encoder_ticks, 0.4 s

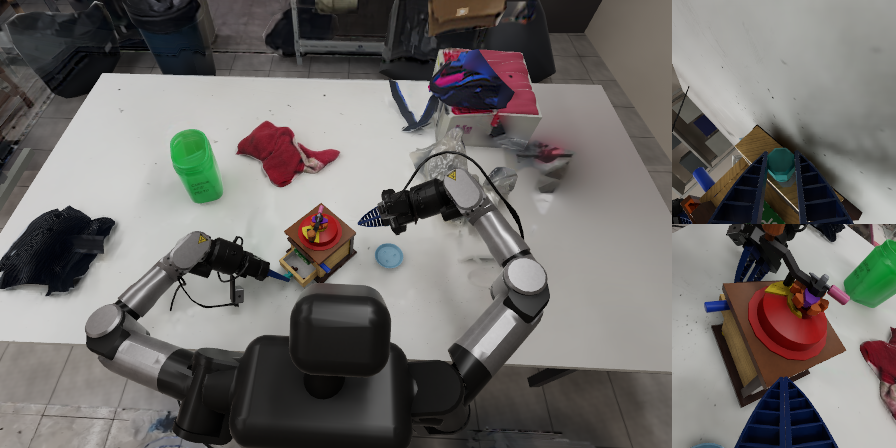R joints -92 -68 71 -70 30 -72 -15, 456 -76 177, -2 83 -56, 85 31 42, 0. L joints -34 77 -28 -102 -51 -65 105, 346 148 34, 0 -79 -61, 51 52 -68, 22. Camera -130 -32 1051, 55 3 -83, 5 -100 0
1003,1269,2856,1248,2395,1231,1883,0,1662,2925,1727,885,1462,1305,3245,22

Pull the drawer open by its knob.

1003,1269,2856,1248,2395,1231,1883,0,1664,2929,1730,884,1465,1304,3245,35
